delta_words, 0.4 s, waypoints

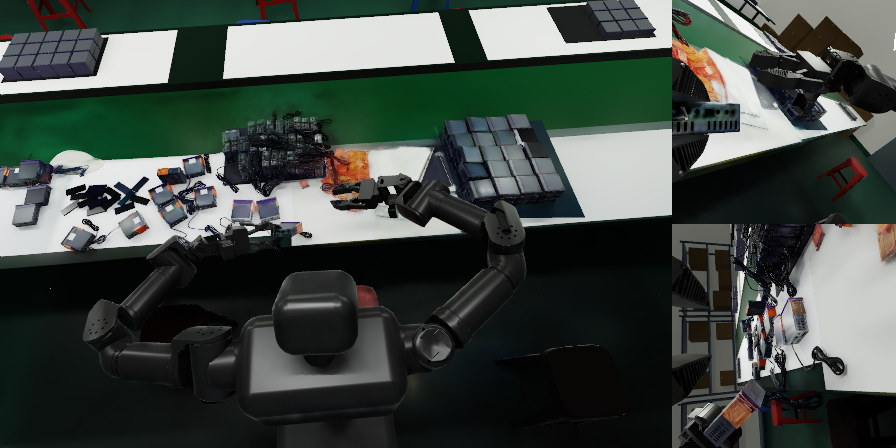R -27 1046 663, -91 38 14, -17 -3 -99, 38. L -204 1065 546, 92 24 31, 8 66 -75, 28. Camera 1232, -2 88 48, 100 2 0

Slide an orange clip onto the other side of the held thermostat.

R right 23 down 32 away 17 tipnear 10 cw 14 tipright 9 open 1 L left 7 down 51 away 22 tipaway 8 ccw 3 tipleft 9 close 28
